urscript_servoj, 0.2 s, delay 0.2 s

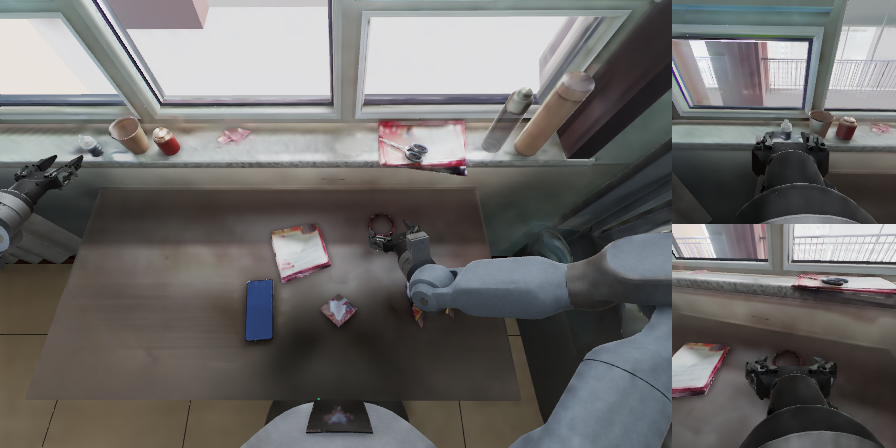R joints -147 -48 70 110 104 22 42, 549 -140 48, 77 21 -60, 26 -97 0, 100. L joints 147 7 -100 -65 -91 4 19, 640 667 249, 92 0 -38, -1 -100 0, 64. Camera 150 0 906, 43 1 -91, 0 -100 -1
servoj([-2.5675, -0.8360, 1.2261, 1.9213, 1.8115, 0.3794, 0.7272]) # right
rq_move(8) # right
servoj([2.5735, 0.1233, -1.7424, -1.1315, -1.5966, 0.0720, 0.3259]) # left
rq_move(96) # left

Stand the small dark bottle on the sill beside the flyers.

servoj([-2.5460, -0.8208, 1.2222, 1.9499, 1.8130, 0.3696, 0.7315]) # right
rq_move(7) # right
rq_move(98) # left
